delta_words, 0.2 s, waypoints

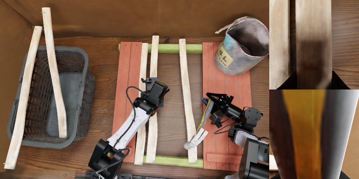R 193 959 216, -82 0 57, 28 -87 42, 36. L -41 1033 247, 2 90 43, 100 0 -6, 35. Camera 1128, -12 96 26, 99 13 0

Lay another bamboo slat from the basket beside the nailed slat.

R tipaway 0 close 36 L down 21 near 7 tipnear 1 ccw 1 tipleft 1 close 35
